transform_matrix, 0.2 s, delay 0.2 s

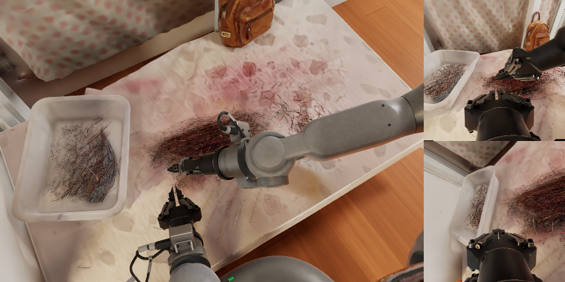R 471 -8 125, 51 53 -67, -12 -73 -67, 2. L 423 6 125, 81 -23 -54, -27 -96 0, 5. Camera 140 66 934, 38 -22 -90, -50 -87 0
right matrix: 0.849 -0.122 0.514 0.471 -0.428 -0.729 0.534 -0.008 0.310 -0.673 -0.671 0.125; gripper: 0.002
left matrix: 0.520 -0.268 0.811 0.423 -0.144 -0.964 -0.226 0.006 0.842 0.000 -0.540 0.125; gripper: 0.005

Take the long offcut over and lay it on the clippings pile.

right matrix: 0.850 -0.123 0.511 0.468 -0.422 -0.740 0.524 -0.016 0.314 -0.662 -0.681 0.125; gripper: 0.000
left matrix: 0.522 -0.270 0.809 0.424 -0.146 -0.963 -0.227 0.018 0.841 0.000 -0.542 0.149; gripper: 0.024
